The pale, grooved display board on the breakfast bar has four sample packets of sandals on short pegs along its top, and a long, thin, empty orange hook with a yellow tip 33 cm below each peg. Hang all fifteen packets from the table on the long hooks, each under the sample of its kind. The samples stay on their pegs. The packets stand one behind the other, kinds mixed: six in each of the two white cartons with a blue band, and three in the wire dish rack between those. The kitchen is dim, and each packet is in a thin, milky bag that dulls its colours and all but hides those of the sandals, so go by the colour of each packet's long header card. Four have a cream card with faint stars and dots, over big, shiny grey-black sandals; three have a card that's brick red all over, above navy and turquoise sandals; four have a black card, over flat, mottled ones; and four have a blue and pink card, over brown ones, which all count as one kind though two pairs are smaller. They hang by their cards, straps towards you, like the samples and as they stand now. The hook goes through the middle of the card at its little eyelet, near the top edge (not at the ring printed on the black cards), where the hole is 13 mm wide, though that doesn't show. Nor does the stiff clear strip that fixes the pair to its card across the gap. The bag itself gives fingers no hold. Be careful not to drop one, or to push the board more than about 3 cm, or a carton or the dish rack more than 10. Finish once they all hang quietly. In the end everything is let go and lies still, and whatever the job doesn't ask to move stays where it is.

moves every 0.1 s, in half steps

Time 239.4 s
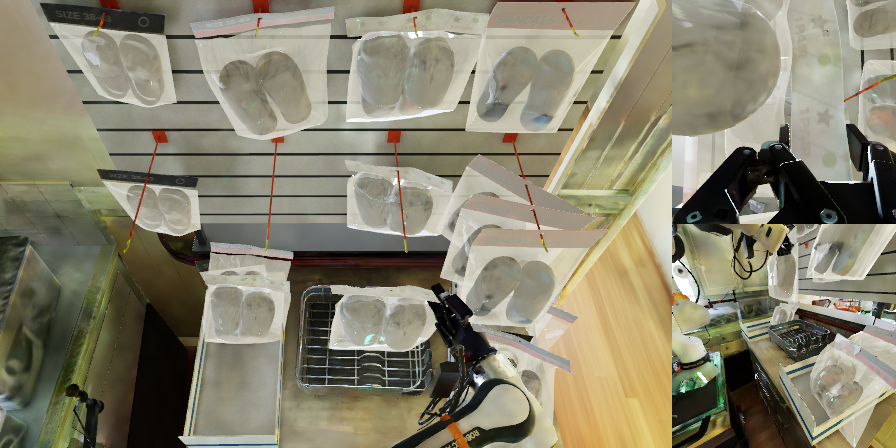C554 R554732376456503590501400504047e479723256

R539430490508510497490
R539430490508510497490
R531432490510508496490
R527434490510506496490
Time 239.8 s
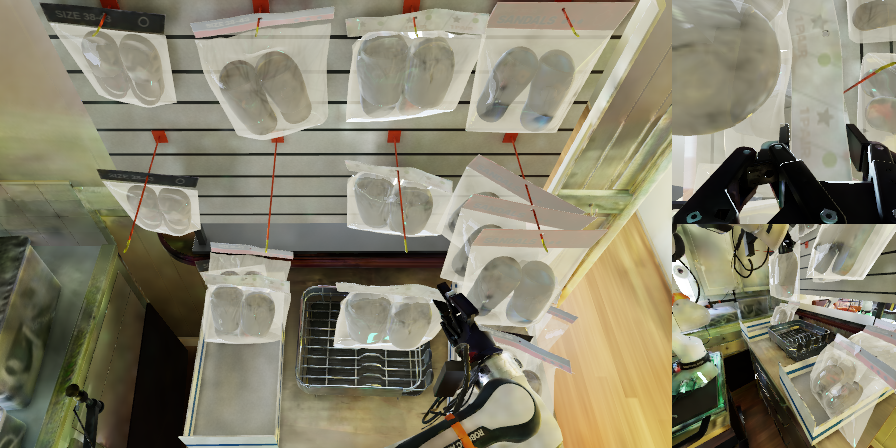C554 R556731376458503591502400504047e480723257

R522436491510506496490
R521438489510506496490
R519438488510506496490
R519438488510506496490
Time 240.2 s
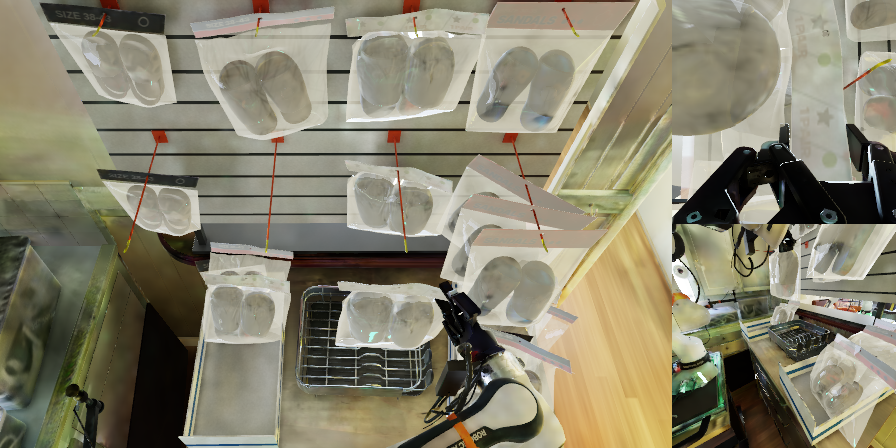C554 R557729376458503591501400503047e481723257

R515444490508506497490
R510460494506504499490
R503478498
R497492499
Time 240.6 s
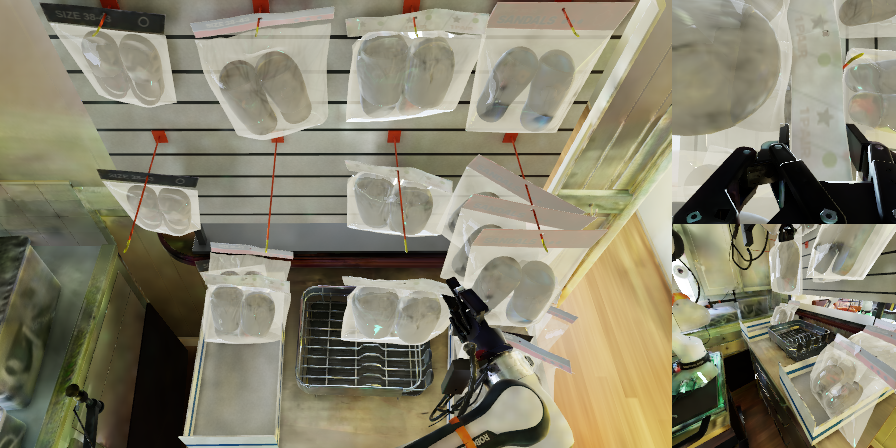C554 R559723375460501591499400501047e481723256

hold
hold
R497504499
R496506500
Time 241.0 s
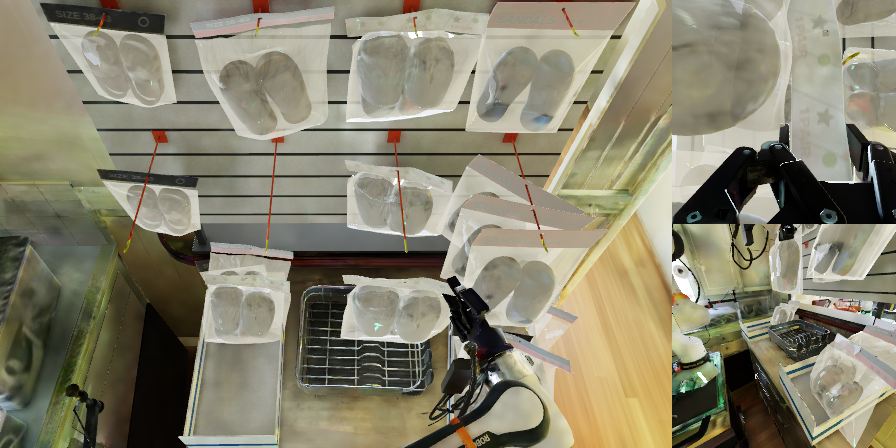C554 R559723375460500592500400500047e481723256

R496506500
R496506500
R497504499
hold
